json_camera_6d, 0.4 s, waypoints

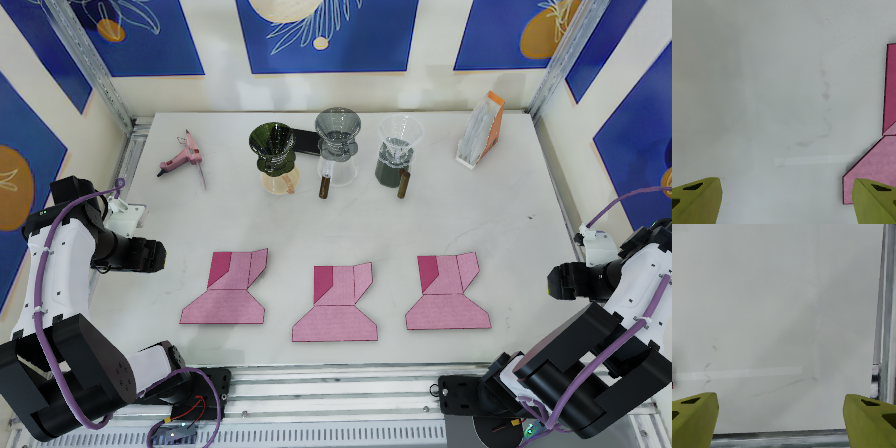R 459 125 771, 1 29 96, 100 5 -2, 64. L -395 75 807, 2 29 96, 100 4 -3, 65. Camera 851, -1 -52 -86
{"right": {"position": [0.459, 0.125, 0.771], "rotation": [0.052, -0.957, 0.286, 0.999, 0.047, -0.025], "gripper": 0.064}, "left": {"position": [-0.395, 0.075, 0.807], "rotation": [0.047, -0.957, 0.287, 0.999, 0.040, -0.030], "gripper": 0.065}}

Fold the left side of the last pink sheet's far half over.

{"done": true}
